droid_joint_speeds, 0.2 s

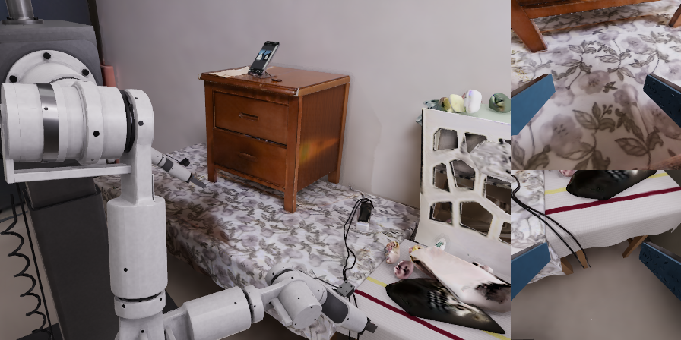R joints -100 77 102 -97 24 44 -14, 509 -431 93, 73 -2 -69, 0 -100 2, 94. L joints -82 -91 104 -99 20 44 -23, 527 416 114, 75 2 -66, 3 -100 0, 94. Torso joints 85. Base. Head 0 41. Camera -89 -867 778, 53 75 -40, 82 -58 0

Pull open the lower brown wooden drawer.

[0.00, 0.00, 0.00, 0.00, 0.00, 0.00, 0.00, 0.00, 0.00, 0.00, 0.00, 0.00, 0.00, 0.00, 0.00, 0.00, 0.000, 0.043, -0.021, -0.04, 0.00, 0.00]
